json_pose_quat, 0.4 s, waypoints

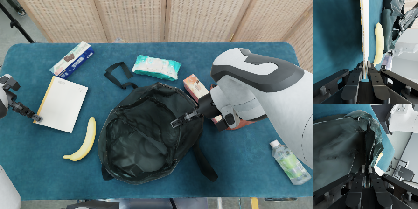R 371 -58 169, -29 72 -63, -47 46 75, 6. L 375 493 58, -34 -81 -48, -15 -46 88, 6. Camera 165 -9 841, 37 4 -93, 9 -100 0
{"right": {"position": [0.371, -0.058, 0.169], "rotation": [0.026, 0.288, -0.855, -0.431], "gripper": 0.006}, "left": {"position": [0.375, 0.493, 0.058], "rotation": [0.499, 0.846, -0.152, -0.112], "gripper": 0.006}}

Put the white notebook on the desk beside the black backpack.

{"right": {"position": [0.371, -0.057, 0.169], "gripper": 0.000}, "left": {"position": [0.376, 0.490, 0.033], "rotation": [0.470, 0.864, -0.146, -0.103], "gripper": 0.030}}
